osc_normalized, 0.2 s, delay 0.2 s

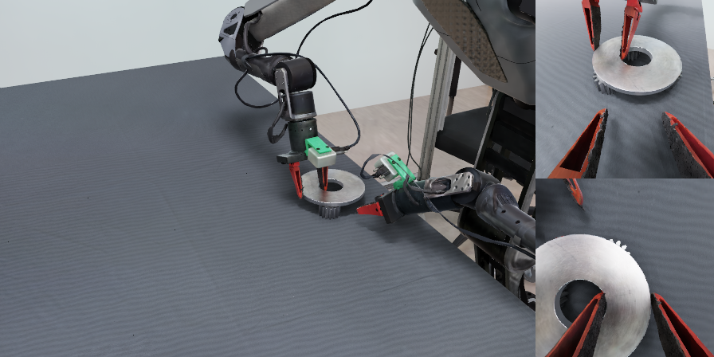R 258 -66 37, 1 37 -93, 100 0 1, 44. L 177 32 31, 31 -81 -50, -93 -36 0, 60. Camera 810 889 685, -38 -78 -49, -90 43 0

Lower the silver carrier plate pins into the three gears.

[0.003, -0.001, 0.012, 0.000, 0.000, 0.000, -0.21, 0.000, 0.000, 0.000, 0.000, 0.000, 0.000, -0.21]
